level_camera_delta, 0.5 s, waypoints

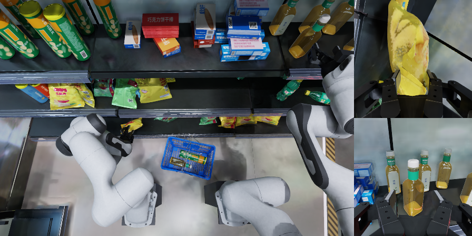R 513 550 472, 18 26 95, 98 0 -18, 62. L -355 1409 458, 22 46 86, -44 -74 51, 42. Camera 1150, 0 93 36, 100 0 0

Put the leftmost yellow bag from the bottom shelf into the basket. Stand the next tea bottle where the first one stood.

R500500500500500500500 L630481385505572499501
